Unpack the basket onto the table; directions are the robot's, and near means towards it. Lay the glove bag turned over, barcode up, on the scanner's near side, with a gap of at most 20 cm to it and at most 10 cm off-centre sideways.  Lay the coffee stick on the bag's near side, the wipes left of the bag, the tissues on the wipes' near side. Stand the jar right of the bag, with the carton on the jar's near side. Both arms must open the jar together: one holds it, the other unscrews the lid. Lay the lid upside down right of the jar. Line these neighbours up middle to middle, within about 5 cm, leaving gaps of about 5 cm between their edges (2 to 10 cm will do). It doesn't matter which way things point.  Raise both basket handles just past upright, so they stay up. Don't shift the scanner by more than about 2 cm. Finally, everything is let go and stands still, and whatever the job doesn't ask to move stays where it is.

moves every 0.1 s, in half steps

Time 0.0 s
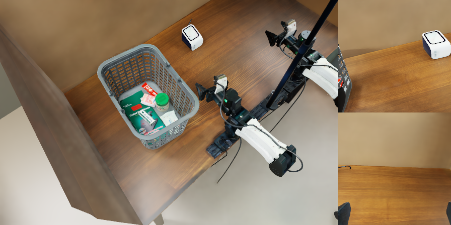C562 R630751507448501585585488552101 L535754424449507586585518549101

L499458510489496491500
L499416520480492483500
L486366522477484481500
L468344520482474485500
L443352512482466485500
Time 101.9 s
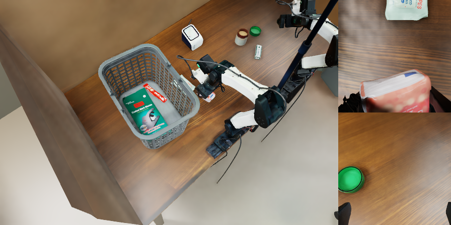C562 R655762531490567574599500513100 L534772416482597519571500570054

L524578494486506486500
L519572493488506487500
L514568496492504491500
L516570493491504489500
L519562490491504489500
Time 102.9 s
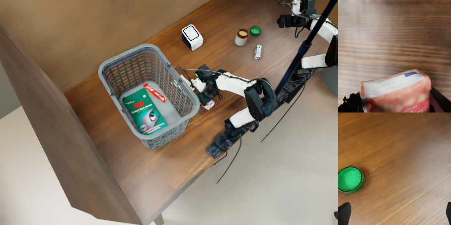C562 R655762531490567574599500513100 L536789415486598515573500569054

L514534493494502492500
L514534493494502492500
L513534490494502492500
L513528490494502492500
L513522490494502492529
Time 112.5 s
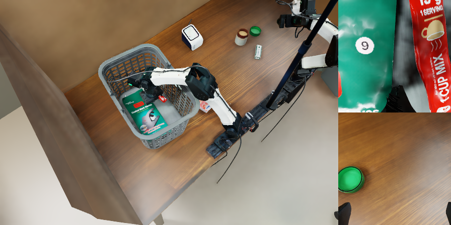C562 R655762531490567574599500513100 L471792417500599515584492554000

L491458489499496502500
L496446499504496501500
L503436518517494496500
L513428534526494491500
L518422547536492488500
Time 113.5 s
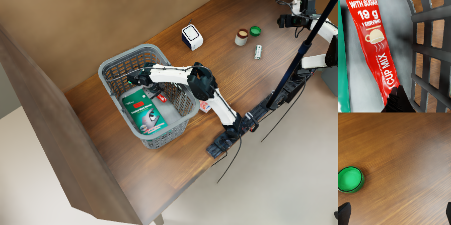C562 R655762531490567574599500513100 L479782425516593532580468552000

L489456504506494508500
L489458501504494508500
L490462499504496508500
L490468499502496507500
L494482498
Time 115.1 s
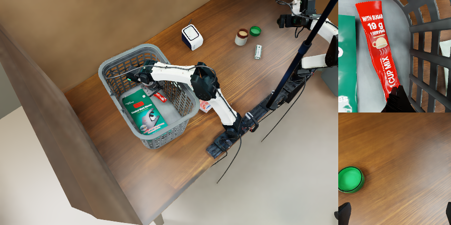C562 R655762531490567574599500513100 L475778424508593535580473554000

L473524451486500520500
L472526443482502521500
L465530439480506527500
L476524448482506521500
L483530452483506517500
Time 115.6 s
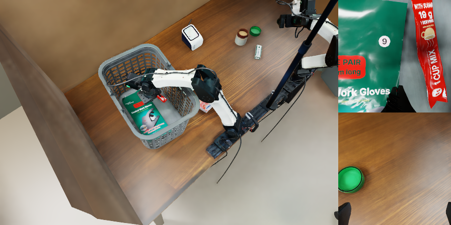C562 R655762531490567574599500513100 L467783415493596528582490556000

L484536460485506518500
L492540469487506512500
L501538477489504504500
L504536485492504501500
L503540490494504500500
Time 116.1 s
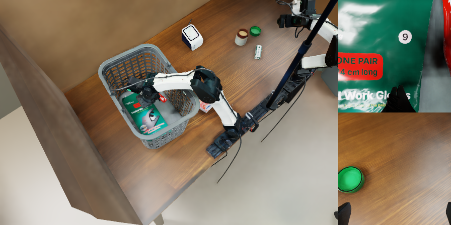C562 R655762531490567574599500513100 L464787411486596524583498556000

L502538486494504498500
L497532482494504495500
L491528479494502495500
L484528481495504496500
L480528483495504496500
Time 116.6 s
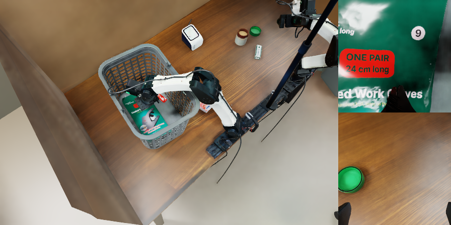C562 R655762531490567574599500513100 L462788409484596524583499556000

L482530485495504496500
L489518488497504495500
L497506495495504493500
L498496499497506495500
L496492502497504497500
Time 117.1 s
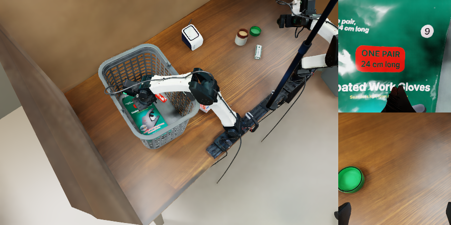C562 R655762531490567574599500513100 L460785407486596523583499556000

L518492523502504488500
L538486542505504481500
L530492541507504485500
L535492555510504485500
L540492558511502481500
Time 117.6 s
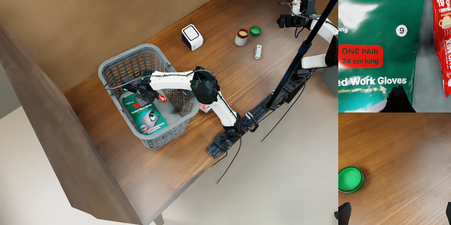C562 R655762531490567574599500513100 L466781411495597525583490555000

L541488560511502481500
L525496548510500488500
L521500541510500488500
L523502535507500485500
L524500536506502487500
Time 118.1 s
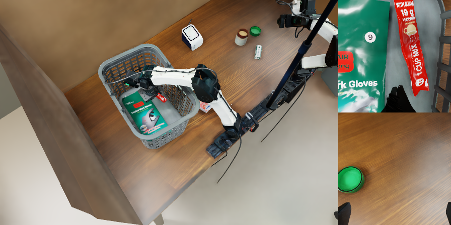C562 R655762531490567574599500513100 L472777417502595530581481555000

L520504538506502490500
L520510532505502488500
L518508528505502488500
L516508527505502491500
L515512529505502491500
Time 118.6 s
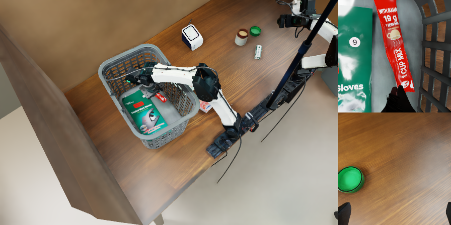C562 R655762531490567574599500513100 L474776420506594532581476554000

L516512527503502490500
L515512523503502490500
L509514518501502493500
L506516515502502494500
L507518514500502494500
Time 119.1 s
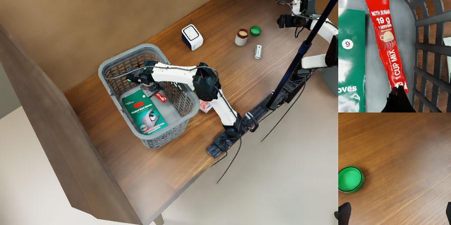C562 R655762531490567574599500513100 L475775422508594534580474554000

L507518514500502494500
L507518514500502494500
L504518511
L502516507
L500508503
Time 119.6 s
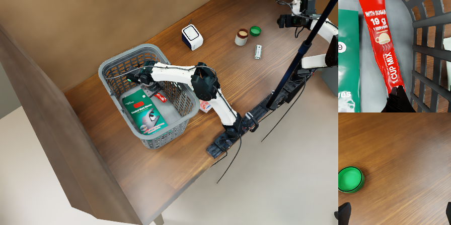C562 R655762531490567574599500513100 L476777424510594534580472553000

hold
hold
hold
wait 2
L506520515501502493500
L510540529500502487500
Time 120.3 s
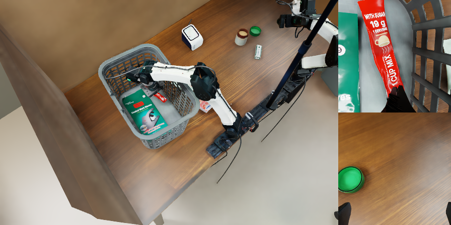C562 R655762531490567574599500513100 L476778425511593534580471553000

L509538526500502487500
L511538525502500488500
L505530522502500491500
L505528522502500491500
L504522517502500494500
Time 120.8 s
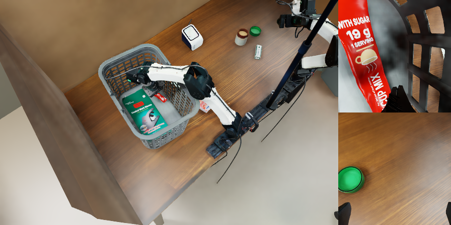C562 R655762531490567574599500513100 L478786430519592534578465552000

L502520510
L503526505
L505532504
L511532499498502493500
L515538497496502492500
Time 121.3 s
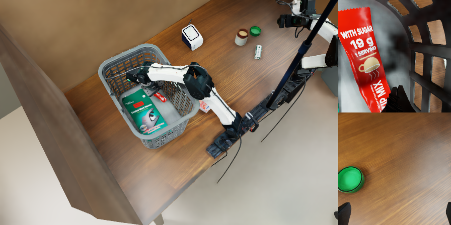C562 R655762531490567574599500513100 L477786431517592536578465552000

L515542497496502492500
L514548496496500492500
L515550494496500492500
L518546494495500490500
L519540493495500490500
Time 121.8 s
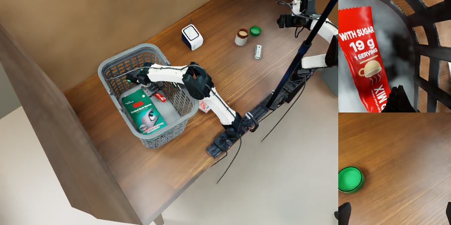C562 R655762531490567574599500513100 L476788432516592536579466552000

L519538493495502490500
L519538493495502490500
L519536493495502490500
L519536493495502490500
L518532494495502490500
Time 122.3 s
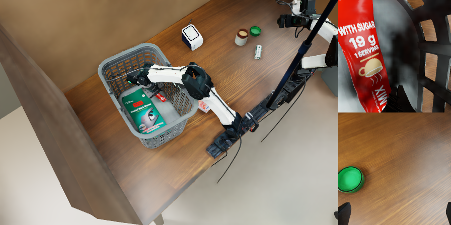C562 R655762531490567574599500513100 L477791431518592535578465552000

L515524494496502492500
L510514495
L507510495
L507510495
L507512495
L507510495
L507512495
L507512495
L507510495
L507510495
L507512495
L507512495
L505504497
L504496498
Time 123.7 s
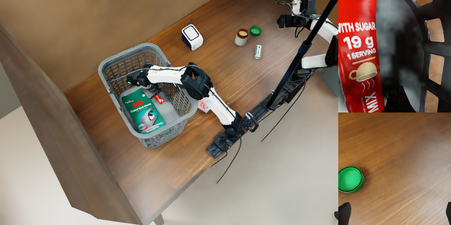C562 R655762531490567574599500513100 L477791432519591536577463552000

L502496494498502499500
L498496490500502503500
L496496486
L496496481502504504500
L497496479502504504500
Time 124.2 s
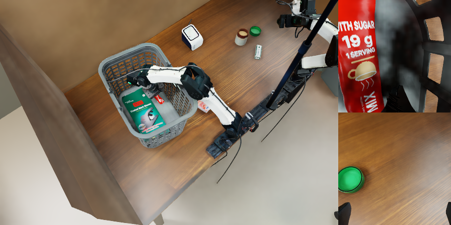C562 R655762531490567574599500513100 L478791431520591536577463551000

L498494477500504506500
L496494473500504506500
L496494471499502507500
L496492471496502507500
L496492471494502508500
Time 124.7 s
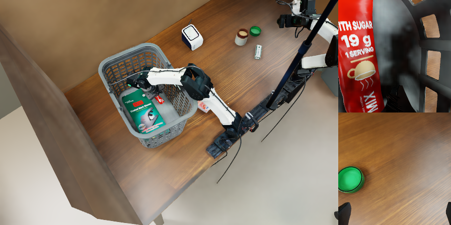C562 R655762531490567574599500513100 L478791431520589541578460548000

L493492474494502508500
L493492474492502506500
L493492474492500506500
L492492472492500506500
L493492474492500506500
L493492474492500506500
L493492474492500506500
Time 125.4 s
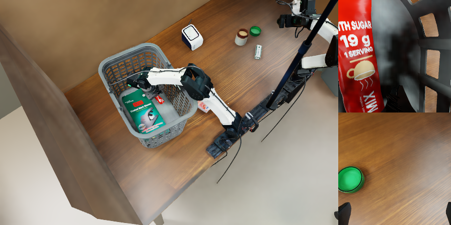C562 R655762531490567574599500513100 L478791431520589541579460547000

L492492475492500506500
L492492475492500506500
L492492475492498506500
L491492477492498506500
L491494482492498506500
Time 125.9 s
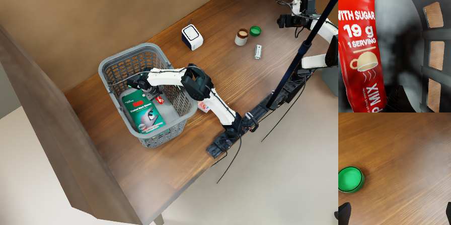C562 R655762531490567574599500513100 L478791430520590539579461548000

L491492489495500506500
L491492492498500506500
L491492495
L493492499
L494494500
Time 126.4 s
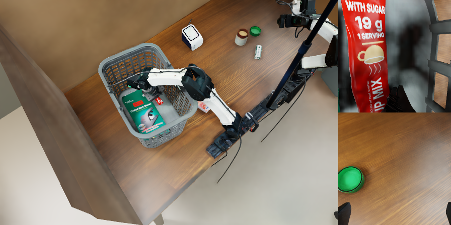C562 R655762531490567574599500513100 L478791428519591537579464549000

L497494503
L499492504
L500494506
L499494507
L499494507
L499494507
L499494507
L500494506
L499494504
L499494504
L500484506
L502470507
L498460499495500509510
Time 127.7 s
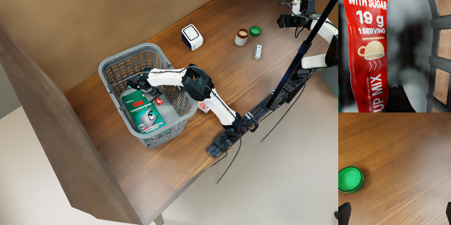C562 R655762531490567574599500513100 L478791427519592535579465550002

L492450491490500518510
L489450483485502524520
L494462476481500523514
L498480475480500520507
L499492486486500514500
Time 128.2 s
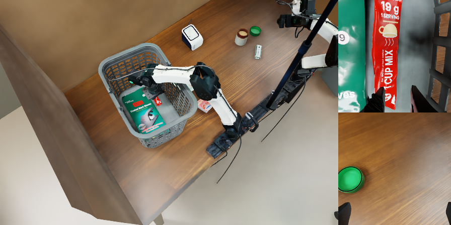C562 R655762531490567574599500513100 L476784421506596526583481552024

L499490492488500511515
L500488494488500511515
L500486494490502512507
L497484495488502514500
L498484493488502514500
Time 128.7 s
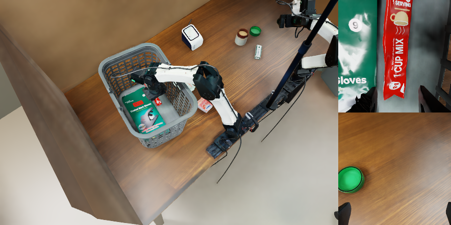C562 R655762531490567574599500513100 L475783417499598517584491553039

L498486496491502514500
L502490501495502509500
L502492507
L502494510
L502494513
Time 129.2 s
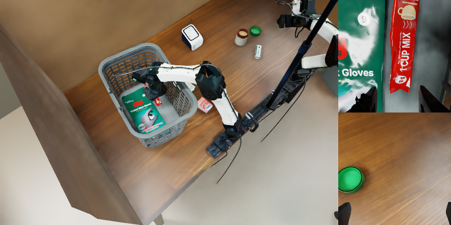C562 R655762531490567574599500513100 L475782416495599514585497553039

L502494513
L501494511
L499494507
L499496504
L500496503
L499496502
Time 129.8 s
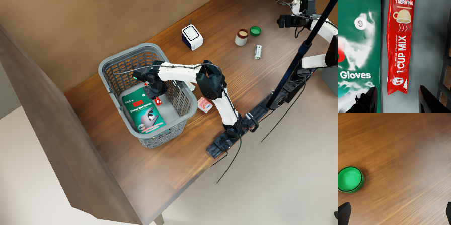C562 R655762531490567574599500513100 L475781417495599514586497552039

hold
hold
hold
L500520506500504500500
L502536510500508500500
L508538506500508497500
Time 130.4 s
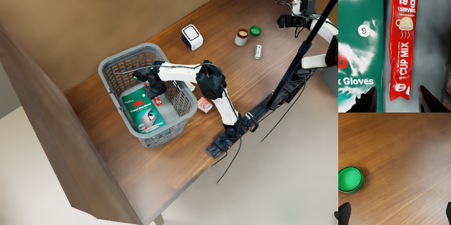C562 R655762531490567574599500513100 L474782418492598515586499551039

L513544503497508495500
L510546501497508495500
L511544499498506493500
L513546498496506492500
L513548498496504492500
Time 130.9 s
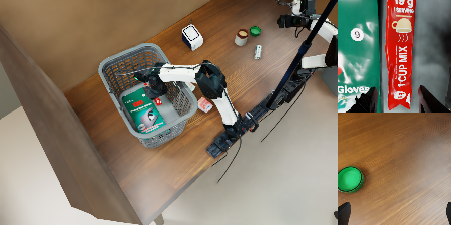C562 R655762531490567574599500513100 L474785419491598516587500549039

L513548498496504492500
L514550496496504489500
L514552496496504489500
L513556498496502489500
L514554496496502489500
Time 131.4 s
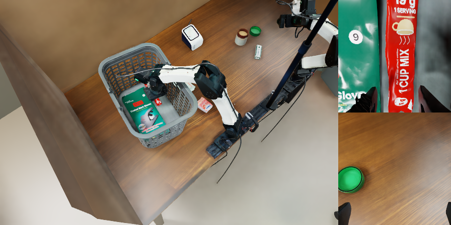C562 R655762531490567574599500513100 L474787419489598516587501548039

L515548494496502489500
L515544494496502489500
L515540494496502489500
L514540496496502489500
L514538496496502489500
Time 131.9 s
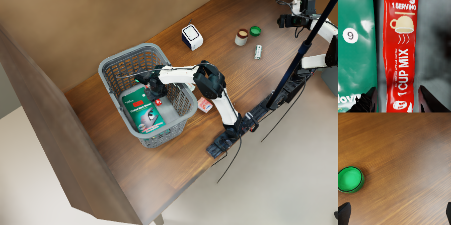C562 R655762531490567574599500513100 L474789419490598516587501548039

L511534496498502490500
L510524498498502493500
L510522498498502493500
L510520498498500493500
L510518498498500493500
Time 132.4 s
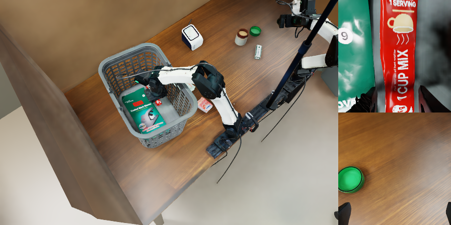C562 R655762531490567574599500513100 L475791419492598516588500547039

L508518496498500493500
L508518496498500493500
L508518496498500493500
L508516496498500493500
L508516496498500493500
L507516498
L506516500
L507516498
L507516498
L507516498
L507516498
L507516498500498494495
L507516498500498494495
L508516496498498493495
L508512496498498496495
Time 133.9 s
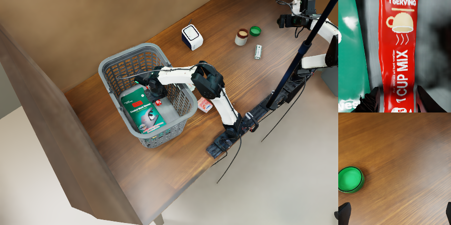C562 R655762531490567574599500513100 L475792419492598515588500547032

L507510498498498496495
L510512498500498494495
L510512498500498494495
L510512498500498494495
L511510499500500494495
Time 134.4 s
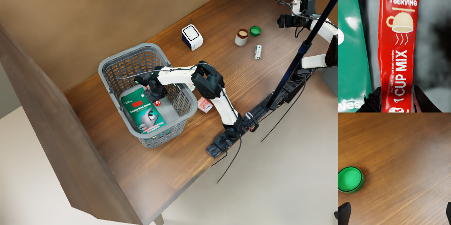C562 R655762531490567574599500513100 L474792419492598515588500547028

L511504496500500494508
L510496495500500494500
L506472492
L506450490
L493416486502500504500
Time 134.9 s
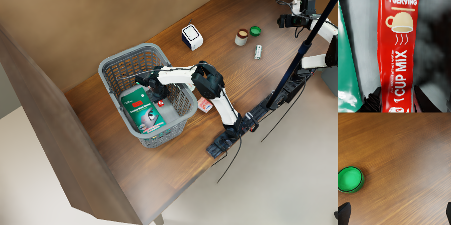C562 R655762531490567574599500513100 L479791417500599513588494547028

L472382487506502515500
L457346482514506527500
L455362488514504530500
L453340484516506537500
L462368492514506533500
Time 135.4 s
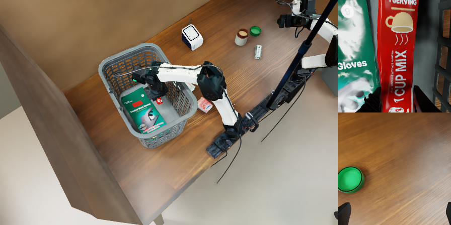C562 R655762531490567574599500513100 L478779414500599514589493545028

L467392496511504530500
L474416499508502525500
L479428500508502522500
L479428500508500522500
L480428499506500521500
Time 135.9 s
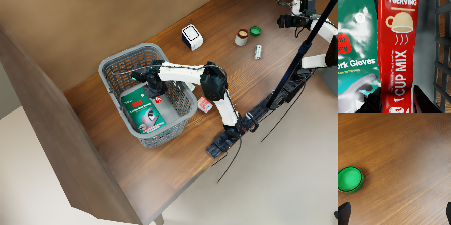C562 R655762531490567574599500513100 L475773413495598517590497543028

L483434499506500518500
L487454497504500514500
L494480498502500507500
hold
L501504498
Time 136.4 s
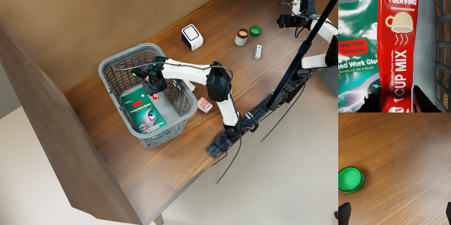C562 R655762531490567574599500513100 L473765413488597520590503543028

L501504498
L501504498
L501504498
hold
L501504498
hold
L501504498
hold
L498458490503504505500
L496412481507508514500
L490366481511512525500
L489340488516514534500
L505338497514518536500
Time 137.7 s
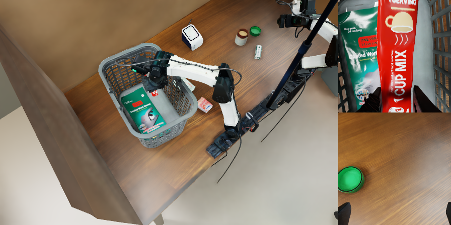C562 R655762531490567574599500513100 L474747408480595523592509539028

L520348501513520534500
L538360511511524533500
L551366520510524532500
L574384533508528531500
L590400545505530528500
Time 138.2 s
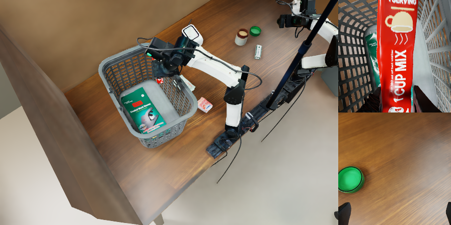C562 R655762531490567574599500513100 L484720409465588532592527528028

L597438550503530518500
L589472546499526510500
L580500541495522503500
L551512530493514499500
L546522526491512498500
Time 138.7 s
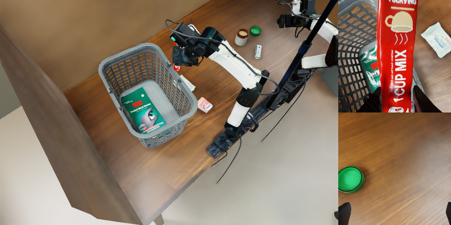C562 R655762531490567574599500513100 L501713418465585539594533511028

L555530528490514497500
L570534535490518497500
L549522526493510499500
L543528523494508498500
L546540529493510496500
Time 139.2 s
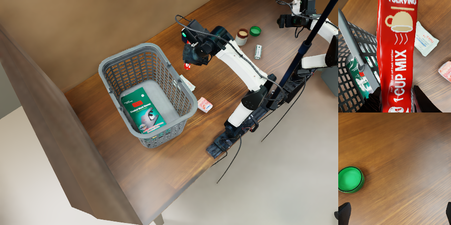C562 R655762531490567574599500513100 L512718423471587539595532498028

L560550535490514494500
L543536526493508496500
L540538524493506496500
L545544525491508495500
L558554531491514492500
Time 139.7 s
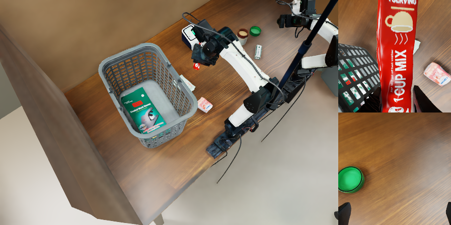C562 R655762531490567574599500513100 L524726429479591537595529485028

L540542524494508495500
L540542521491508495500
L546548523491510495500
L556558529490512494500
L540546521493508496500
